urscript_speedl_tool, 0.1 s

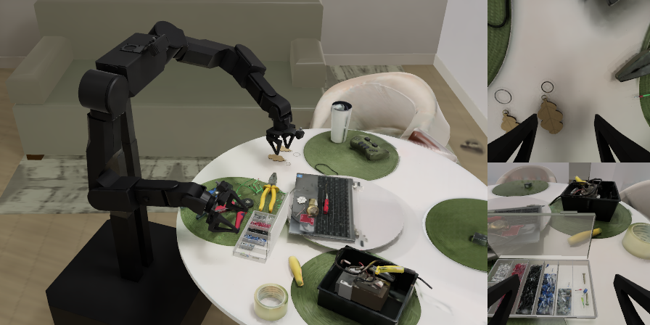R -14 1123 1328, 89 34 -30, -32 1 -95, 99. L 147 1159 1787, 8 99 -9, -69 -2 -73, 59. Camera 1244, 0 56 83, 100 0 0

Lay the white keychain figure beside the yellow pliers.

speedl(in_tool([0.000, 0.000, 0.000, 0.00, 0.00, 0.00]), a=5) # right
rq_move(3) # right
speedl(in_tool([0.057, 0.042, 0.004, 0.03, -0.09, 0.09]), a=5) # left
rq_move(100) # left
